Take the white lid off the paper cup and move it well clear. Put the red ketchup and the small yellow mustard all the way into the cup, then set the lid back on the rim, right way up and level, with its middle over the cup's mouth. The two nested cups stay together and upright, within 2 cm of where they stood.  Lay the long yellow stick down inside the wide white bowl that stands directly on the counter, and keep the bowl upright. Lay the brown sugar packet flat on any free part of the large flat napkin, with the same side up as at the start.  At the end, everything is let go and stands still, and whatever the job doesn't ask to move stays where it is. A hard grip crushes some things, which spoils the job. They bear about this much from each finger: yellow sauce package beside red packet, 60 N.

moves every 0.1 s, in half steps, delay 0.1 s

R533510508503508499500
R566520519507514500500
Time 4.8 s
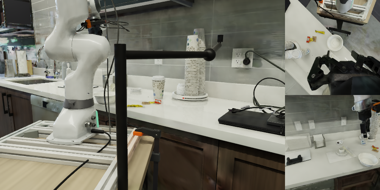C511 R438509569515596477401513489085e437417468

R611534529512524500500
R643546537514530499500
R658552540516534500500
R662554542516534500500
R659554542513534501500
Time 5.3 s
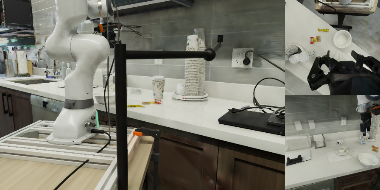C511 R462516575510598483401512509085e441417472

R656552543513532501500
R657550546513532501500
R658548551513532501500
R659546554512534503500
R658546556513534506500
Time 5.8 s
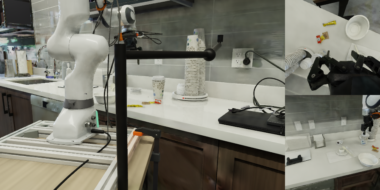C511 R492525581507599490405510531085e448419482

R656548559514534508500
R657550562514534508500
R658550563514534508500
R659550566513534510500
R612536554509522508500
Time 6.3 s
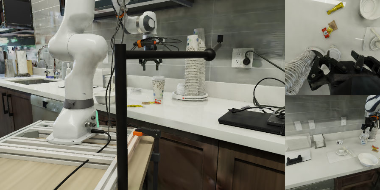C511 R521534588502600497415503553085e457425494

R567522540506512506500
R526510530
R504498524
R499492518
R497492512
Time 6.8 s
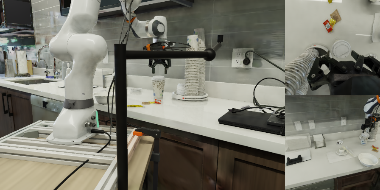C511 R530537592501600499418501558085e463430502

R498496508
hold
hold
hold
hold
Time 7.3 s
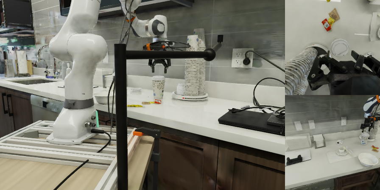C511 R529537594499600500418499558085e463430502

hold
hold
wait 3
R495514501
R492526502
R492536502
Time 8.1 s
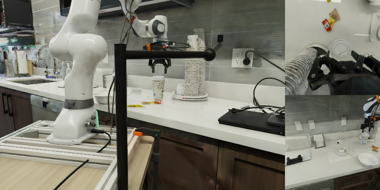C511 R529538593499600499418500557085e463430503

R492542502
R496538502
R497534501
R498522499
R498514499
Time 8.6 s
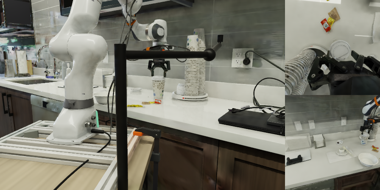C511 R528543594498600498418500557085e464432505

R498508499
R498504499
R498504499
R498504499
R497504498504500498485
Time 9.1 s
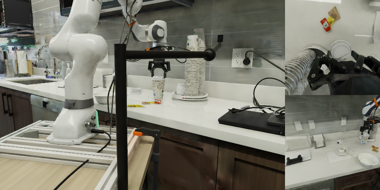C511 R529544594499600499418500557085e464432505

R495502497503500499485
R495500497501500498460
R494502494500500500465
R495502497500500500465
R495502497500500500465
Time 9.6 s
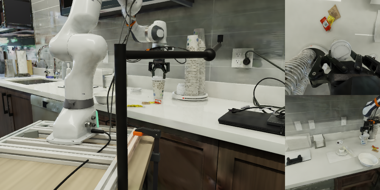C511 R529544594500600500418500557075e464431504

R493474496
R493448496499502502490
R452430490497508501490
R412422484497512501490
R368446474497516501490
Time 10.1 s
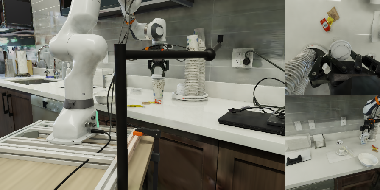C511 R525539594499600501419499559075e461429501

R343474466497518498490
R340512455497518498490
R350540454496520495490
R376576458497520493490
R396600463498520492490
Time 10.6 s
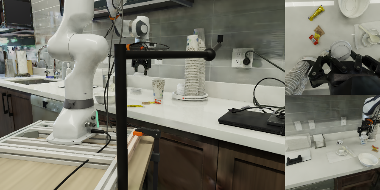C511 R494541590497600500426498568075e453423493

R429622474500518493490
R453636481499518495490
R481628493499516495490
R498618503499516495490
R506592513499510495490
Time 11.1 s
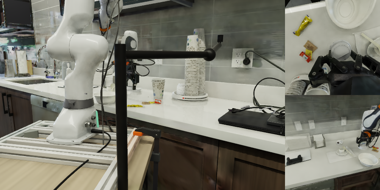C511 R483565584498600500434499575075e452425497

R509572517499506497490
R507542519
R506520520
R508504521
R507498523
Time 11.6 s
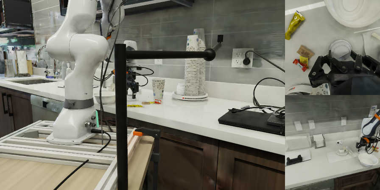C511 R483574584499600500435499576075e454428504

R506498520
R506500513
R504504505
R503504499
R503502495
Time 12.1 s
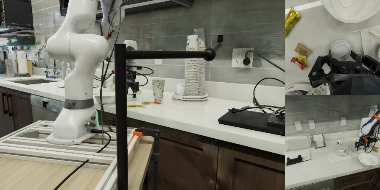C511 R484574587499600501436499577075e454429505

R503500495
R500498496
R499496497
R499496497
hold
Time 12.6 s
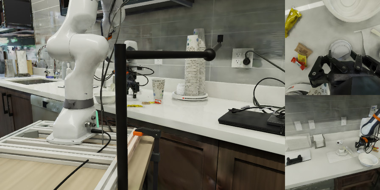C511 R484574586499600500436500577075e454429505

hold
hold
hold
hold
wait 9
R499502497500500500514
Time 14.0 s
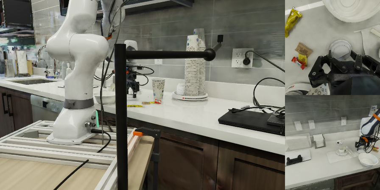C511 R484573586499600500436500577075e454429505

R499502497500500500510
R499502497500500500510
R498502499500500500505
R501476498503508499500
R504448498505516499500
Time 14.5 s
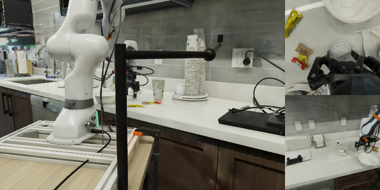C511 R484573586499600500436500577085e454428503

R524440484514548499500
R542440465521576501500
R556456450527596505492
R562470444533606511492
R563480442536610514491
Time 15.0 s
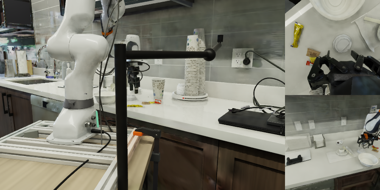C511 R492565581501599511475490596076e453424495

R565486443536612517500
R566488444536610522494
R570488446535610523500
R571488447535606528493
R572488450535602531500
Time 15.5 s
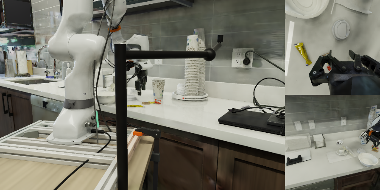C511 R504563570502595531546471584070e453422488

R574490451535600535494
R577492450536600538500
R578496456535596542493
R579496461538594546500
R579508466539592552493
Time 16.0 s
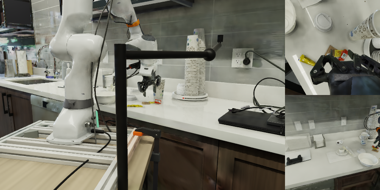C511 R516563559504587549592478532060e455421485

R580520469540594554500
R560522482527568540500
R543520495514540523500
R527516509505520510500
R518512516502512504500
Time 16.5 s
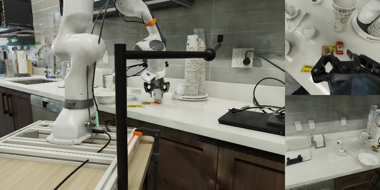C511 R523564553505579561600499494056e459422484

R517510515501508503500
R516512512500508500500
R513512510
R509510505
R507508500
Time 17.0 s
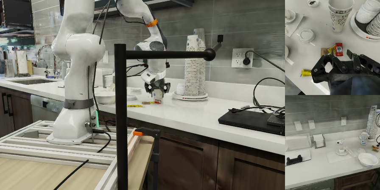C511 R525565555506578562599501489056e461423486

R508504495
R506500494
R503496495
R500496496
R498496496
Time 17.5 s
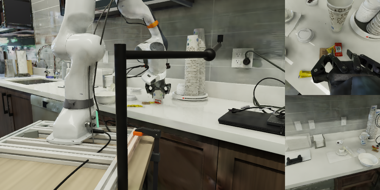C511 R526566555507579561599500489056e461423487

R497496498
R497496498
R497496498
R497496498
R497496498
R497496498
R497496498
R497496498
R497498498
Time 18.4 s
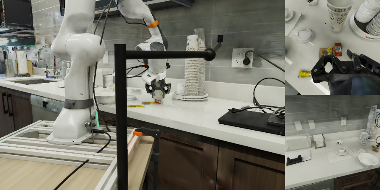C511 R526566555507579561599499490056e461423487

R497498498
hold
hold
hold
hold
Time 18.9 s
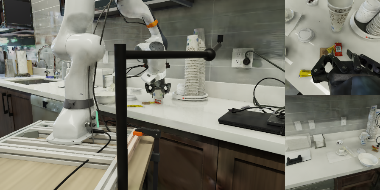C511 R525566555507579561599499489056e461423487

hold
R499516506499504502500
R498528511499510502500
R497540512499510502500
R497550512497508501500
R501550510
R507546511
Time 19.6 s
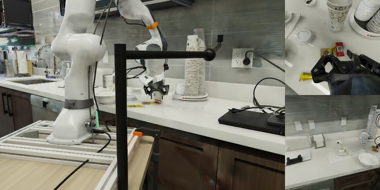C511 R524569555510578562599500484056e462424488

R512534512
R513524513
R512518514
R511514513
R511514513
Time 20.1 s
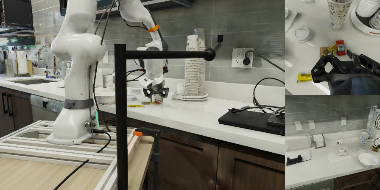C511 R524572555510579561599500484056e463425491

R509514512
R507514511500500500492
R505514508500500500492
R504510505500500500486
R503506502500500500492
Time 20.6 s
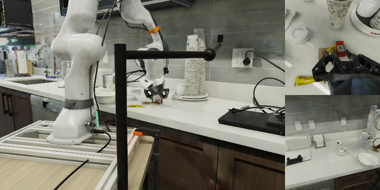C511 R525573557510579561599500484046e464426493

R502504501500500500485
R502506497500500500492
R502508497500500500462
R501510494499500502469
R501484494499500502470
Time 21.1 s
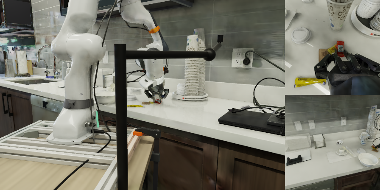C511 R525573558511578561599499484030e464426492

R501458494499500502471
R502426492493488489471
R499400490486478477474
R495376492475458459480
R486360496468444448487
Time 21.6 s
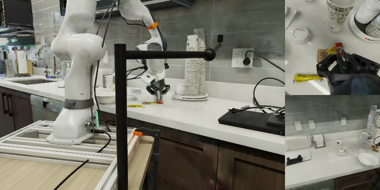C511 R528564558513581557599488495006e460423488

R478366498467440450494
R500500500500500500500
R500500500500500500500
R507528488503508507500
R512526491500504504500
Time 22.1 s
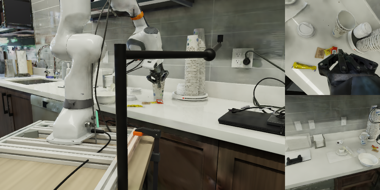C511 R528553560517585551595473514000e453420481

R511512497
R507500500
R505494499
R504494498
R502494497
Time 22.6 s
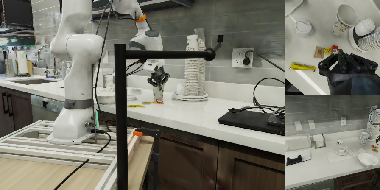C511 R529555560516585550596474513000e455421484

R499494497
R497494498
R496494500
R496494500
R496494500
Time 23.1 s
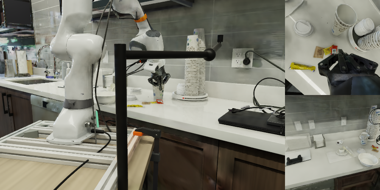C511 R530555560516585550596474513000e455421483

R497496498
R497498498
R495502497
R496502495
R496504495
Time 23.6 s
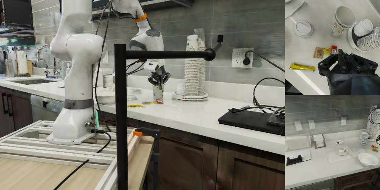C511 R530554560516585551596474513000e455421483

R495502497
hold
hold
hold
hold
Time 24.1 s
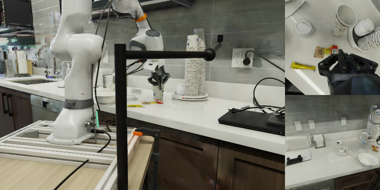C511 R529554559516585551596474514000e455421483

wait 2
R506520490508506514523
R512540479514508527523
R516570477523514544540
R521596480525520555540
R525582489520518540534
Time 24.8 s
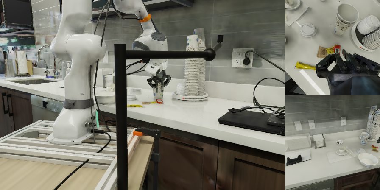C511 R527560556501581558599492509029e458421483

R529560501510512522525
R528536515505508508517
R523518521502504501508
R521510520
R518510516
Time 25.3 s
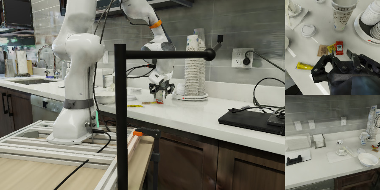C511 R528566555496579561600501506054e465424488

R515512514
R509512508
R505510503
R503506499
hold
